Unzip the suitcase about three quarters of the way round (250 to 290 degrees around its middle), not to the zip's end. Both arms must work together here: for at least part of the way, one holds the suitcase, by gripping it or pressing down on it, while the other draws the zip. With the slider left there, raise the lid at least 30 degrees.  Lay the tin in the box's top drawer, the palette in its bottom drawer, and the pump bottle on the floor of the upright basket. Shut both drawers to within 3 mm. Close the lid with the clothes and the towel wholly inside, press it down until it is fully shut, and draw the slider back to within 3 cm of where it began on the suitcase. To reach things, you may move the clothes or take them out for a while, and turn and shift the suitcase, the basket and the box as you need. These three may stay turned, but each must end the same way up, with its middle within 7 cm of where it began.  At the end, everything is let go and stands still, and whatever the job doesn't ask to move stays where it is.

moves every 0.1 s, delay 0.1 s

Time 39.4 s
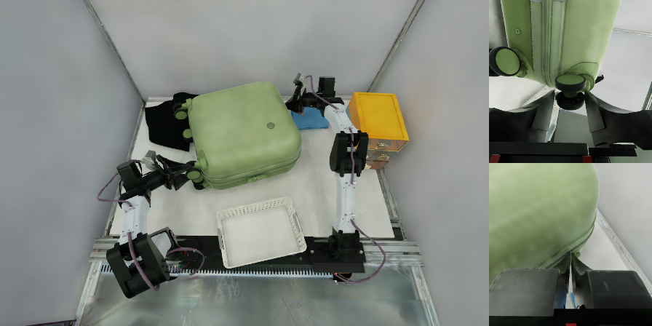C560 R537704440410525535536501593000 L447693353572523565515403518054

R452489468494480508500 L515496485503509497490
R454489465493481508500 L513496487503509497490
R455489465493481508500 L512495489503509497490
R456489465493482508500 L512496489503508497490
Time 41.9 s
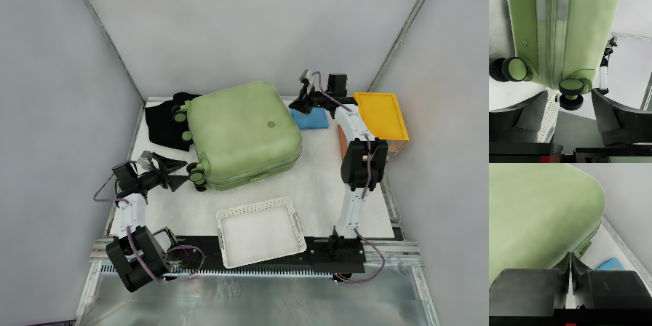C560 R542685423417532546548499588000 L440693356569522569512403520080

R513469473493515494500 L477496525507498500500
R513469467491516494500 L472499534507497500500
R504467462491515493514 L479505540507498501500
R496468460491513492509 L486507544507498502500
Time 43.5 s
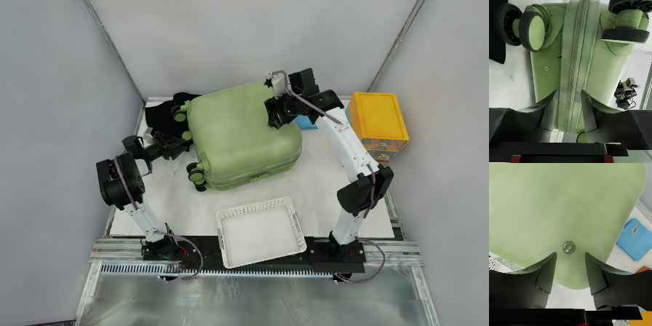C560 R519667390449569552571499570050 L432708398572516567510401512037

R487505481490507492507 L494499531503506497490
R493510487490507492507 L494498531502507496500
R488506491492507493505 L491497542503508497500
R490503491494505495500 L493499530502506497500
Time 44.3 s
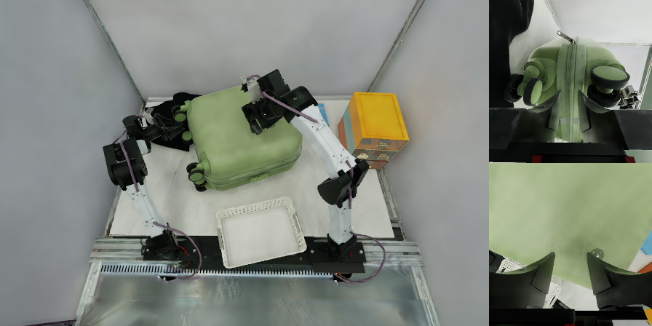C560 R508672386458578547574499567057 L428707419580508559508400503028

R508508492 L513504537494510493500
R508500493503501502500 L511504527494507494500
R500500500500500500500 L500500500500500500500
R500500500 L500500500500500500500
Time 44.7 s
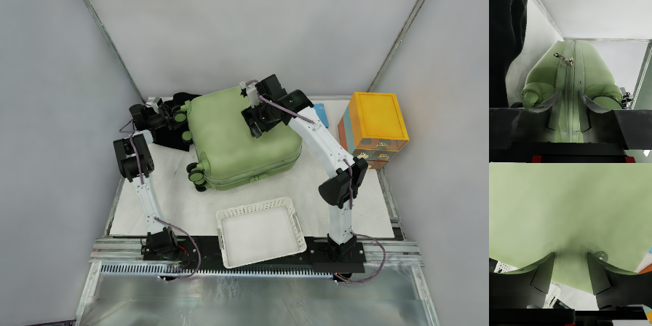C560 R509677386460579546575499566057 L432708430585506552505400502028

R498500503 L498497500
L497489507505500502500
R504500495 L495492504504499501500
R504500494 L496498502
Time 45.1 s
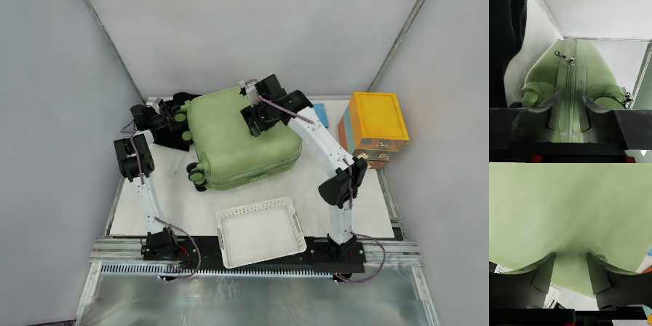C560 R508677387459578547575499566057 L432708429585506552505400503028

R504500494 L496499501
R504500494 L496499501
R503500495 L496499501
R502500497 L498499501
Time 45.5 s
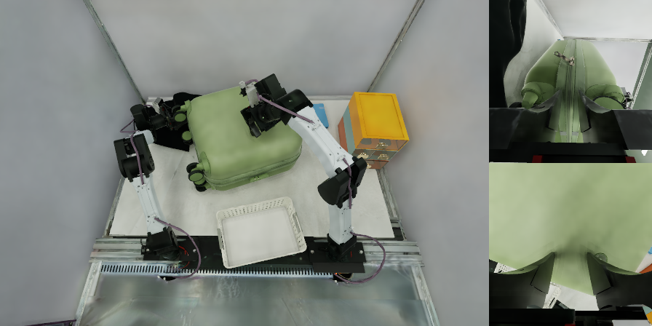C560 R508677386460580546575499566057 L432708429585506552505400503028

R501500498
hold
hold
hold
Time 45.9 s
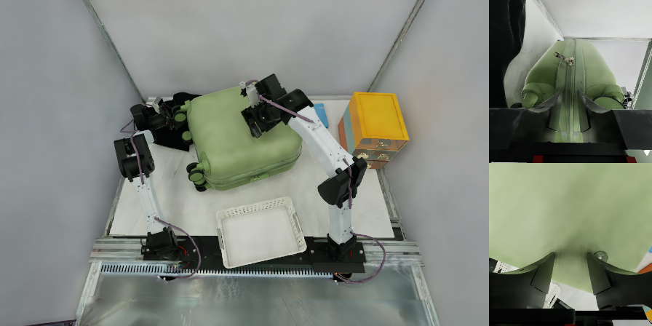C560 R509677386461580545575499566057 L432707430585505552505400501027

hold
R500505500 L499497511498501498500
R501509499 L499494521497502497500
R504519496497500498500 L503492530497504496500
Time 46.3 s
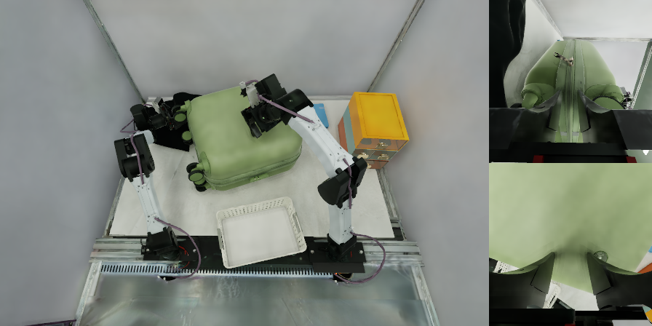C560 R509677386461580545575499566057 L432707431586505552505400501027

R506526493494500495500 L507494528495504496500
R506529492492500494500 L511498519493505496500
R508533490489500492500 L517503513492506496506
R510537488488500491500 L517507511492506496506
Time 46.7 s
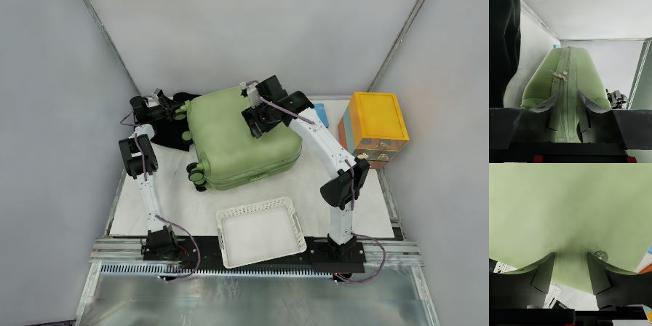C560 R509677386460579547575499566057 L431703440587502549503400499028

R511540487487500490500 L515509510492505497505
R512542486486500490500 L512510509492504497500
R513545485485500489500 L510508507492503498500
R514547484484500489500 L510507507493503498500
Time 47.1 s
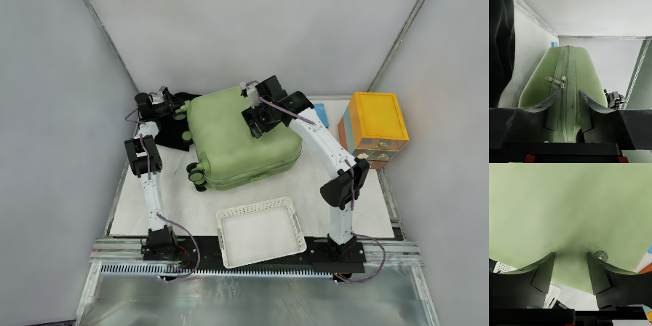C560 R509677386460579547575498566057 L435704443589501545501400501032

R514549482483500488500 L510507507494503498500
R515551481482500487500 L511508507494503498500
R515551482482500487500 L509510504494503498500
R515550482482500488500 L507509502494502498500
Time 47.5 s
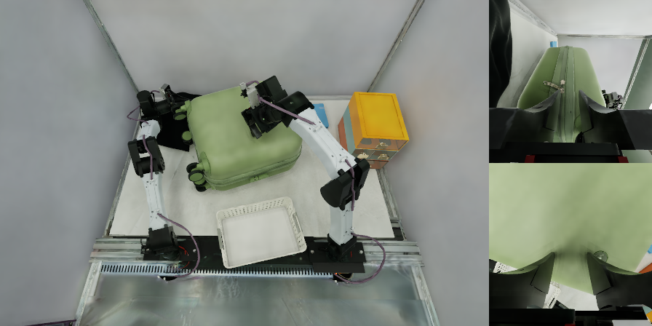C560 R509677386460579547575498566057 L437703445590501543500400501032

R515550482482500488500 L505508501494501499500
R515550482482500488500 L504506501495501499500
R514550482482500488500 L504506501496501500500
R514550482482500488500 L504506501497501500500
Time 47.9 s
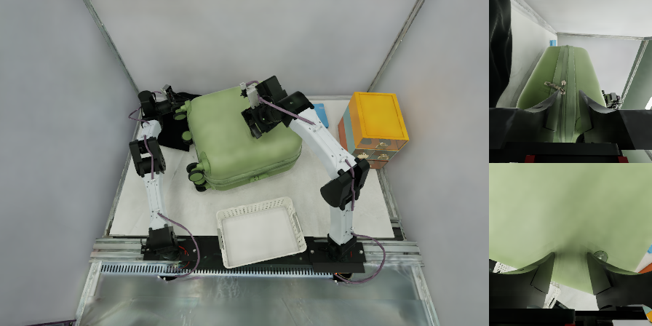C560 R509677386460579547575498566057 L437704445591501542499400504032

R515550482482500488500 L503507500497500500500
R514550482482500488500 L503507500
R514550482482500488500 L502506500
R514550482482500488500 L501505500
